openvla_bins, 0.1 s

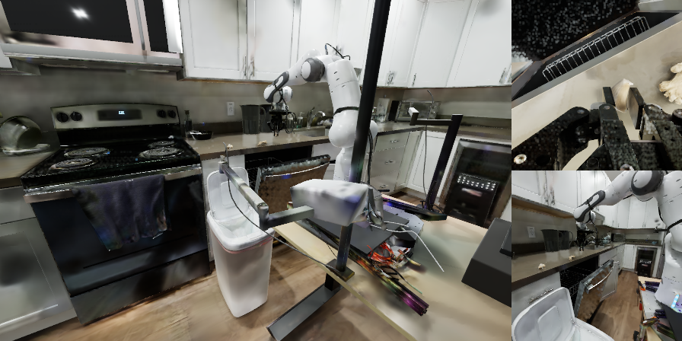R 145 -259 1461, -1 94 34, -100 -2 2, 20. Camera 323, 0 -94 -34

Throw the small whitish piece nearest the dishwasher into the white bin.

128 128 128 128 128 128 0
